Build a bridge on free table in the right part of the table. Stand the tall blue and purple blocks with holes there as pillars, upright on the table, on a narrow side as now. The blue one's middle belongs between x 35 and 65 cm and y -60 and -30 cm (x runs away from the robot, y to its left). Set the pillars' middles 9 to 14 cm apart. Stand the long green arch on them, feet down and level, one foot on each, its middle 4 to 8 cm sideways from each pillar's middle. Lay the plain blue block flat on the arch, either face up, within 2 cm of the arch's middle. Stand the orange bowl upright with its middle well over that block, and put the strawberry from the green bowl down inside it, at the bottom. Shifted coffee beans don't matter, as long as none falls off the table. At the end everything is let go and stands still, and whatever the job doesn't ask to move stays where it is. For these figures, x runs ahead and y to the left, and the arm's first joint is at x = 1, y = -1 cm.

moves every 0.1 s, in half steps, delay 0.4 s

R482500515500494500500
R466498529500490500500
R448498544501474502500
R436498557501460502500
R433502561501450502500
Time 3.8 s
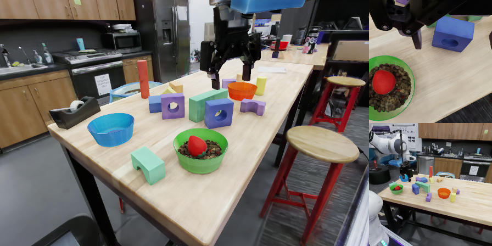C529 R528533356509600497412507453089e609424287

R434504558501446502500
R436504557499446503500
R439504556499444503500
R439502556499444503500
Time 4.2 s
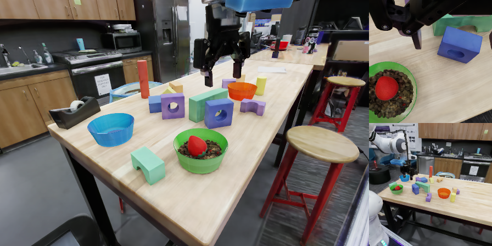C529 R523532360508600499418506443089e606424291

R439502556501444502500
R439504556501444502500
R439504556501442502500
R438506557499442503500
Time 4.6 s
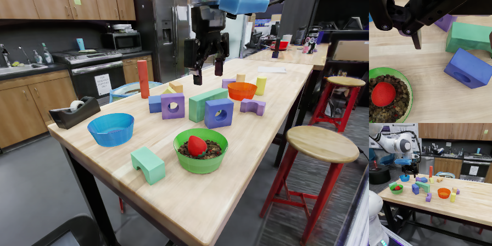C529 R515533366506600500436504423089e600424297

R438506557499442503500
R438508557499444503500
R438510557499444503500
R437514555499446503500
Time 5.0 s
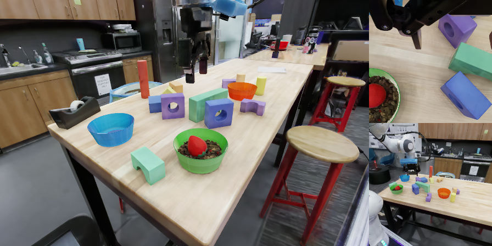C529 R508533372503600501460502408089e595425303

R440514551499450503500
R447514547499460503500
R455516540498470501500
R464516534498480501500
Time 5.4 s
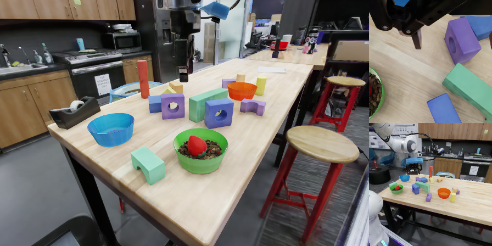C529 R501534379502600501487501401089e589427309

R468516529498486501500
R473514527501490502500
R475512524501490502500
R477510523501492502500
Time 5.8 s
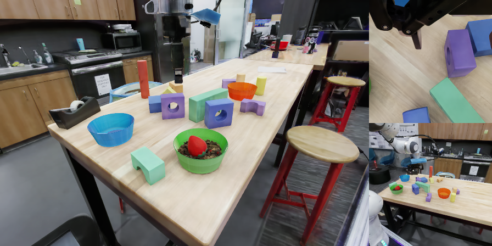C529 R495537383501600500506500400089e584429314

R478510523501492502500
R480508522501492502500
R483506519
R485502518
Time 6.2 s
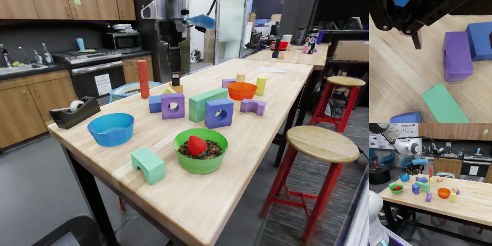C529 R493539385501600499511499401089e581431317

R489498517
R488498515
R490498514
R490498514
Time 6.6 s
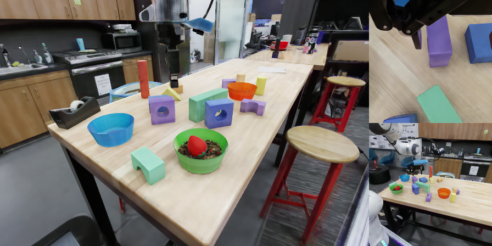C529 R491541386500600499514499401089e580432319

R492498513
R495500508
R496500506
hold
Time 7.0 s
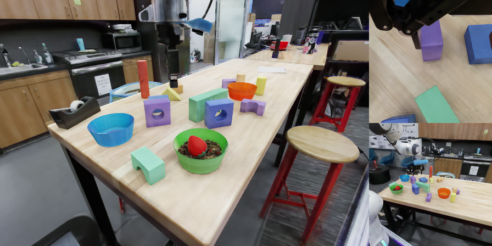C529 R491541387500600499514499401089e579432319

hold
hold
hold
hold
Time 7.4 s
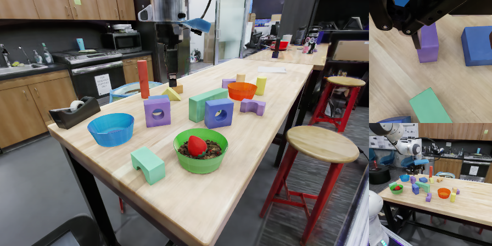C529 R490540388500600499515499401089e579433320

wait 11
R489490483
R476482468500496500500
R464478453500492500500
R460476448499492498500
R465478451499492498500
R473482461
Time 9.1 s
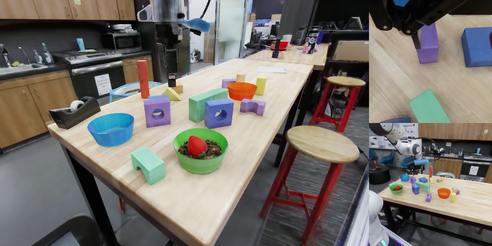C529 R489540388500600500516500401089e578433320

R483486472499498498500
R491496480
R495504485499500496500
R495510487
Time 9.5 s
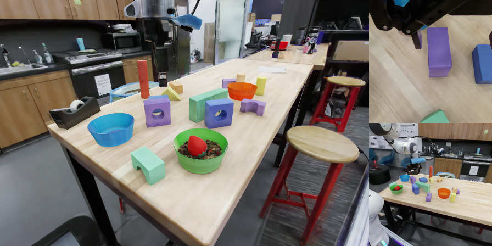C529 R482538381499600500522500402089e577433318

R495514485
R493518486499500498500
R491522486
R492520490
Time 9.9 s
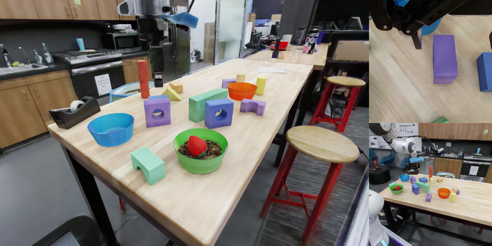C529 R480537378499600500524500403089e577433318

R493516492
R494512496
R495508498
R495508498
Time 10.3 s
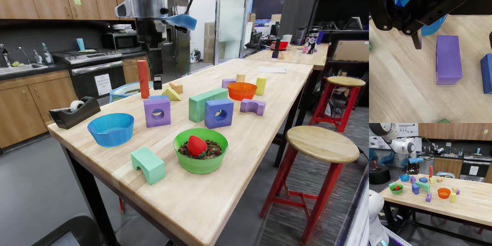C529 R479539377500600500525500403089e576433318

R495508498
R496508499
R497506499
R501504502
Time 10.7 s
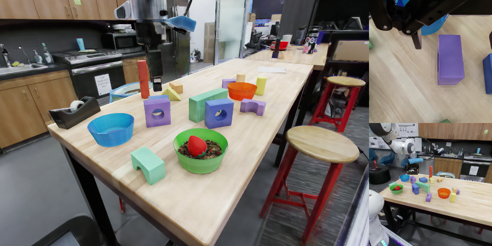C529 R479539376500600500525500403089e576433318

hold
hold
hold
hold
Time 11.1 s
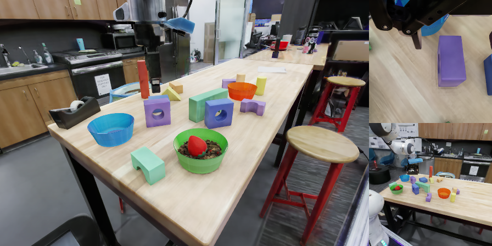C529 R479540376500600500524500403089e575433318

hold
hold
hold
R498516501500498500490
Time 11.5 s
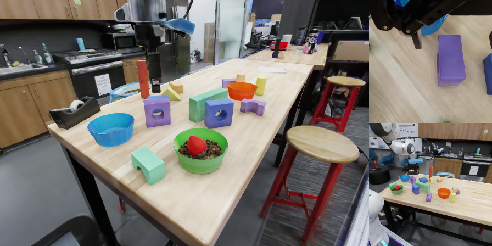C529 R479541376500600500524500403089e575433318

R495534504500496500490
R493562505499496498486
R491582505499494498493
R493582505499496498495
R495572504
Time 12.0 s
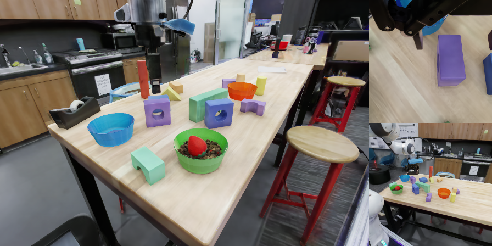C529 R479541376500600500524500403083e575434319

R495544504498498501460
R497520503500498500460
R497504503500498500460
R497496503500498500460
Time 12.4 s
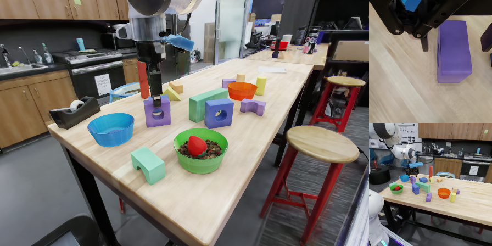C529 R478552376500600500526500403072e572436321

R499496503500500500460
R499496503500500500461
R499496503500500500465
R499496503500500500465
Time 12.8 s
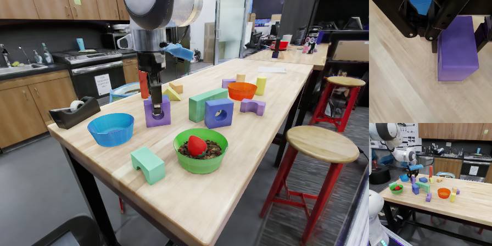C529 R478556376501600500526500403044e570437323

R499496503500500500465
hold
hold
hold
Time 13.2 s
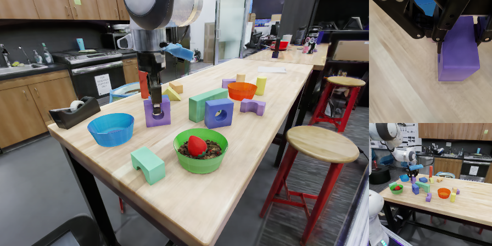C529 R478556377500600500526500403036e570437323

hold
R507480502
R510460505
R528434530
R546414556
R559418568498498501490
R562430571
R558446562494496500490
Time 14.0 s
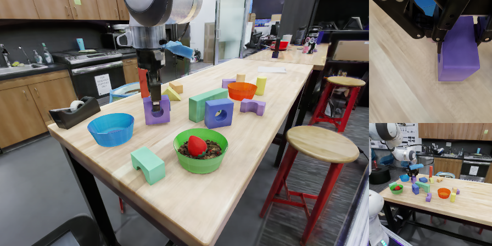C529 R478553378500600500526500403036e571437323

R540466534494498500490
R538472533494496500490
R538472535494496502490
R546468545492496503490
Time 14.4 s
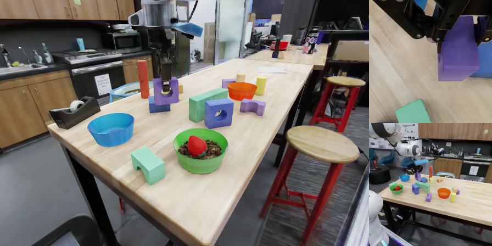C529 R486542390501600503526502404036e576434322

R538472535492498503490
R543472538492498503490
R546472539494496502490
R550470546494496502490
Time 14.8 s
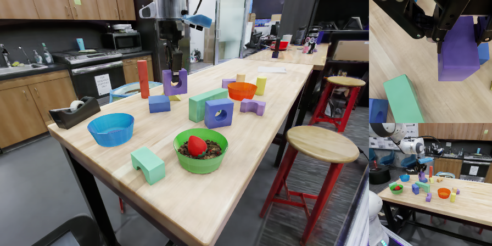C529 R492538398501600503528502404036e578434323

R539476533494496502490
R542476534492496503490
R545476537492496503490
R554476544493496505490
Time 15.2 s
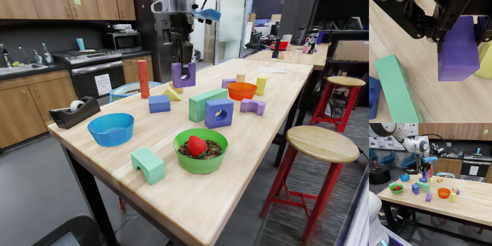C529 R500534407501600502530502405036e580434324

R542480534493498505490
R545482535493498505490
R547482536493496505490
R552480543495494504490
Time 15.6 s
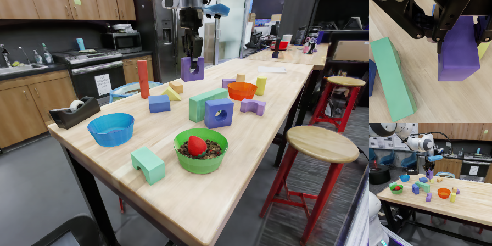C529 R508531415502600502532502405036e582433325

R539484533495496504490
R542486534493496505490
R545488537493496505490
R555488546493496505490
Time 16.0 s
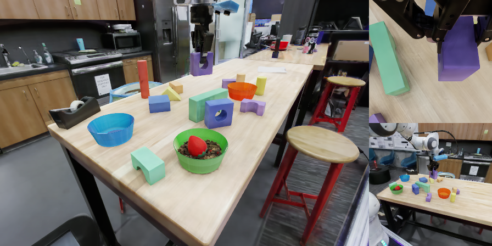C529 R516528423502600502533502406036e584433327

R541492536493498505490
R541496538493496505490
R543500542493496505490
R552500549493496505490
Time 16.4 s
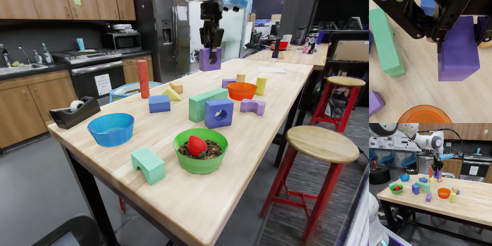C529 R525526430502600502535502406036e586433328

R538502540493496505490
R543502542493496505490
R545502543494496506490
R554502549494496506490
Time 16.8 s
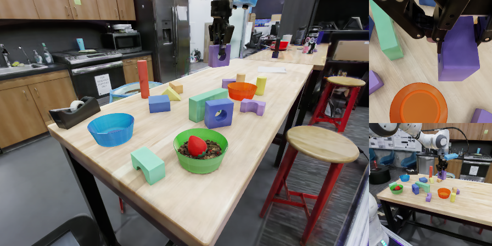C529 R535524436502600502537501407036e588434330

R540504539494496506490
R544506539496496506490
R547508541496496506490
R557510545496496506490
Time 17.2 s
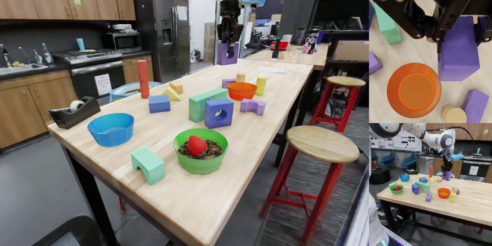C529 R544523443503600502538501408036e589435333

R541508536494496506490
R545512537494496506490
R548516538494496506490
R558518543496496506490
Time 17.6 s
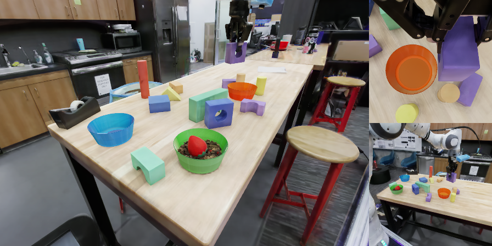C529 R554523449503600502540501408036e591436336

R543516536496496506490
R545522537496496506490
R547526536496496506490
R557530541496496506490
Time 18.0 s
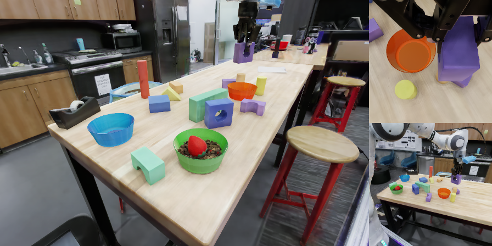C529 R564524455503600502542500409036e592438339

R542526534496498508490
R544534533496498508490
R545544535496498508490
R552552537498496507490
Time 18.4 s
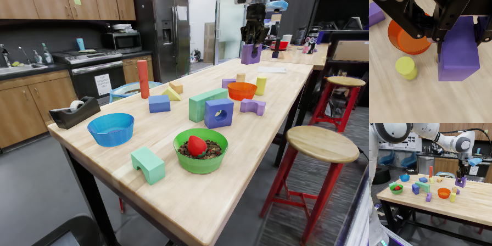C529 R574527460503600501544500410036e594440342

R538544533501498508490
R531556532501498508490
R523562528501498508490
R520568525501500508490
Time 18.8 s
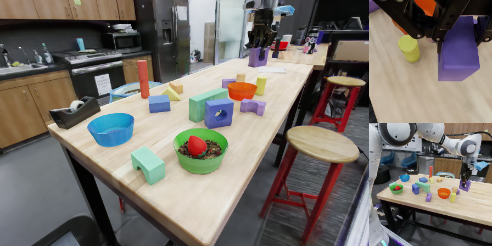C529 R584531463503600499545498411036e596442346

R517566524501500508490
R509548518502500506490
R499542515502500506490
R491536512503500508490
